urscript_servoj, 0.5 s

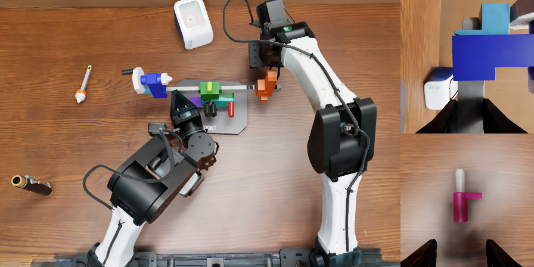R joints 12 134 115 -51 4 10, 536 -140 68, 37 0 -93, 2 -100 0, 42. L joints -40 126 41 85 -61 -94, 407 95 109, 93 35 -1, -1 6 100, 21. Camera 49 44 896, 31 -1 -95, -2 -100 0
servoj([0.2176, 2.3444, 2.0069, -0.8852, 0.0726, 0.1769]) # right
rq_move(147) # right
servoj([-0.6973, 2.1912, 0.7114, 1.4797, -1.0681, -1.6372]) # left
rq_move(200) # left

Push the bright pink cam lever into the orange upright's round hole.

servoj([0.2225, 2.4108, 2.0114, -0.8240, 0.0743, 0.1820]) # right
rq_move(145) # right
rq_move(255) # left
